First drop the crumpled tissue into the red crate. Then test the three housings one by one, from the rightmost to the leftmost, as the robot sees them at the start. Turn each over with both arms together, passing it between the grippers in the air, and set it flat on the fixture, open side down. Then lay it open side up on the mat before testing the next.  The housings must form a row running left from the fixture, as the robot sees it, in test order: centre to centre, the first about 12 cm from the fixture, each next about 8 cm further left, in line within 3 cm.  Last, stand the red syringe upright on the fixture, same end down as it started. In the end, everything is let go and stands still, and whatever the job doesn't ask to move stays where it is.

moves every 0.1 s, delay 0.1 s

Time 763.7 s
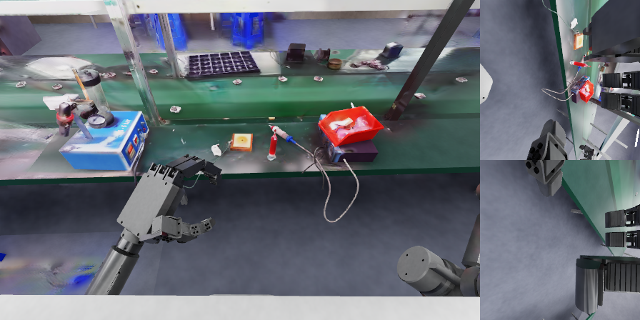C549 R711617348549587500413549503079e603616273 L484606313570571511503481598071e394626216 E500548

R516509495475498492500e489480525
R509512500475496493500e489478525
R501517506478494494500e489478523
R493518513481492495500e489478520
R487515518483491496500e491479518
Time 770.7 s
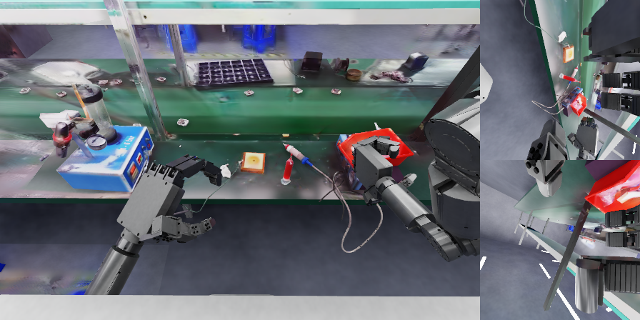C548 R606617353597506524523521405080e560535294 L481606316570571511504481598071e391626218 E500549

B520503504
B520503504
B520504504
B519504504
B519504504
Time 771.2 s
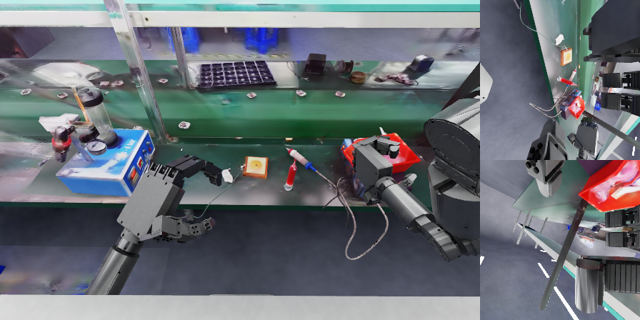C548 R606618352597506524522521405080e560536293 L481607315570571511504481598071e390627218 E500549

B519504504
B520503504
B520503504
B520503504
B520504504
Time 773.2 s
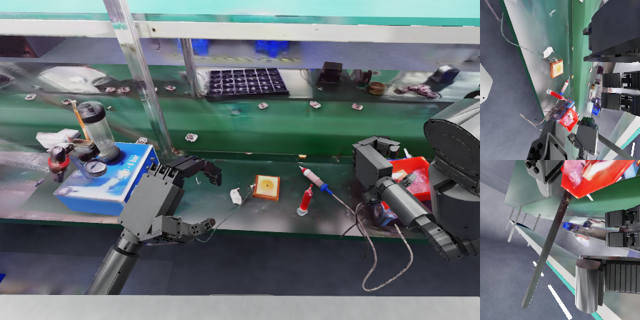C549 R605617351597506525523521405080e559536292 L480606314570571511504481598071e390626217 E500548

B519504504
B519504504
B519504504
B520503504
B520503504
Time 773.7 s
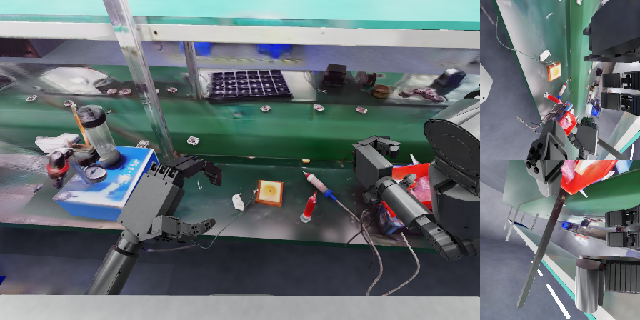C549 R607618352597506525523521405080e562537293 L483607314570571511503481598071e393627216 E500548

B520503504
B520504504
B520504504
B520504504
B520503504
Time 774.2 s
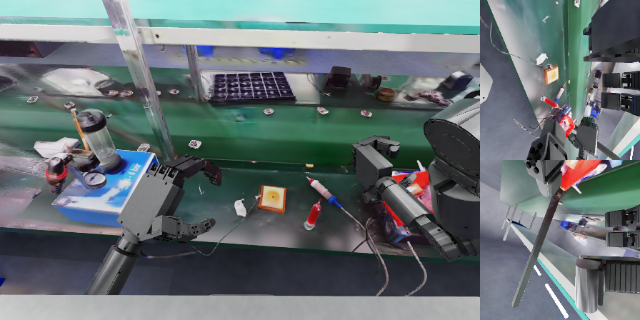C549 R606618352597506524523521405080e560536293 L481607315570571511504481598071e391627218 E500548

B520503504
B520503504
B520504504
B520504504
B520504504
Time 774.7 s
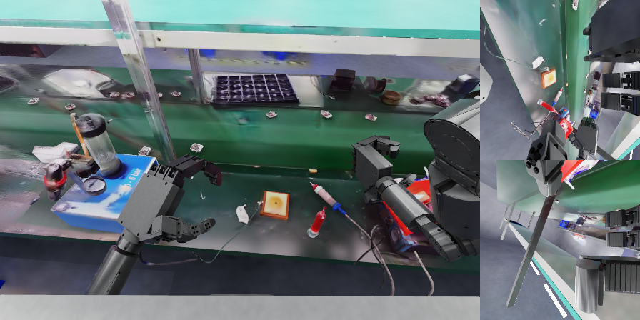C549 R606617355597506525523521405080e561535296 L481606317570571511503481598071e392626219 E500548

B520503504
B520503504
B520503504
B520504504
B520504504
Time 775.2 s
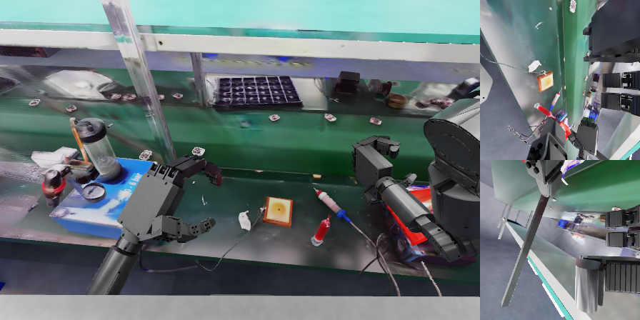C548 R607616354597506525523521405080e562534295 L482605317570571511503481598071e392625219 E500548

B520504504
B520503504
B520503504
B520503504
B520504504
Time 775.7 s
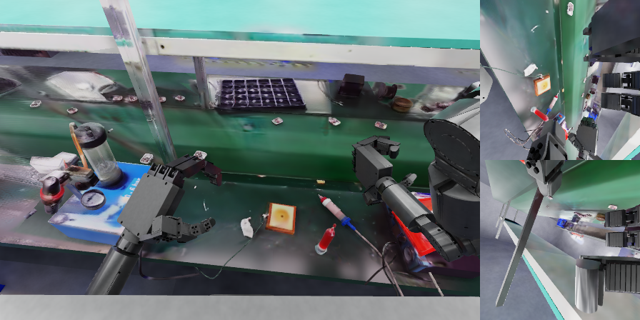C548 R608620356597506525523521405080e563538296 L484609318570571511504481598071e393629221 E500548

B520504504
B520504504
B520503504
B520503504
B520503504
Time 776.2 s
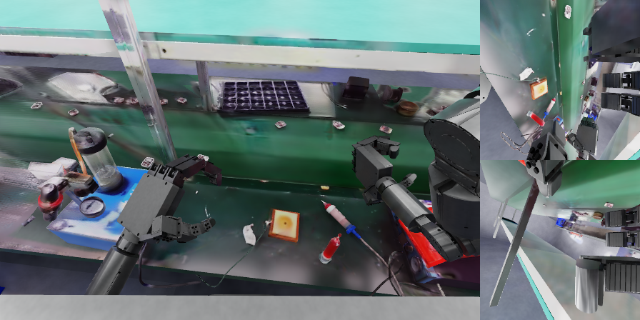C548 R606618354597506525523521405080e560537294 L481607316570571511504481598071e391627219 E500548

B520504504
B519504504
B519504504
B519503504
B520503504
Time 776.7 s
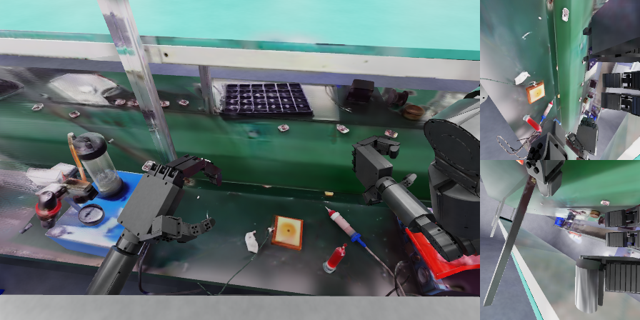C549 R609620351597506524522521405080e564538292 L484609315570571511504481598071e394629218 E500548

B520503504
B520503504
B515503503
B510502502
B506501501
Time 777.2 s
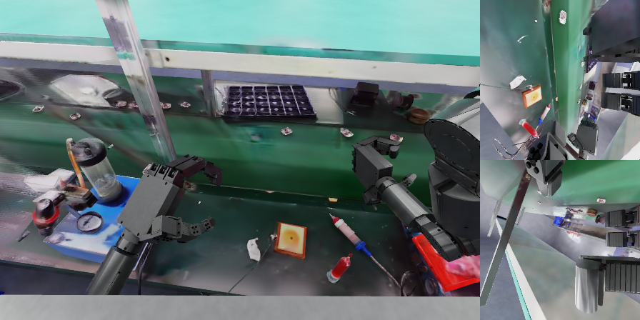C549 R606619351597506525523521405080e561537291 L482608313570571511503481598071e392628215 E500548

hold
hold
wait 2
R493508498498499502500e501502501
R475529493494495506500e503509505
R452553483490491512500e505519510
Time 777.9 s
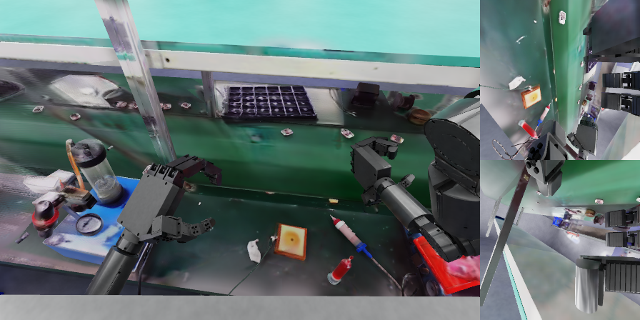C549 R602624349595511528526518405080e562540292 L482608313570571511503481598071e392628215 E500548

R430570471486489517500e507528513
R412576458484489523500e509536514
R400571448484490528500e511543514
R395559442484492531500e513550512
R399542445486497533500e514553508
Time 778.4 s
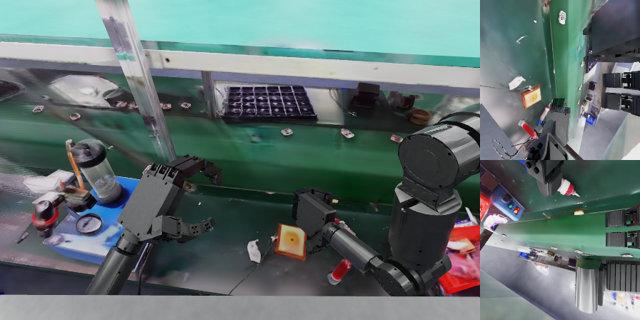C549 R559657329576554536538508408080e566555298 L482608313570571511503481598071e392628215 E500548

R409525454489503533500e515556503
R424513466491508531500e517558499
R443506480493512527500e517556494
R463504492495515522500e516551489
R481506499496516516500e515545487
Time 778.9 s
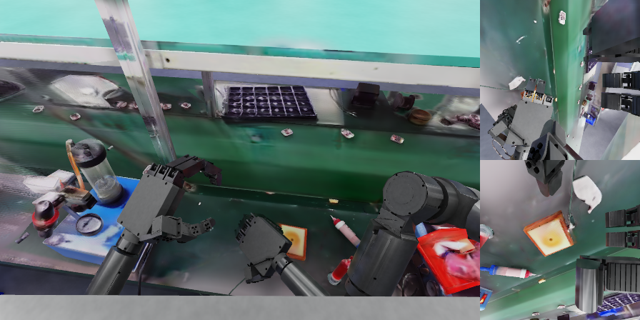C549 R515666311532593516518510402080e575585297 L482607312570571511503481598071e392628215 E500548

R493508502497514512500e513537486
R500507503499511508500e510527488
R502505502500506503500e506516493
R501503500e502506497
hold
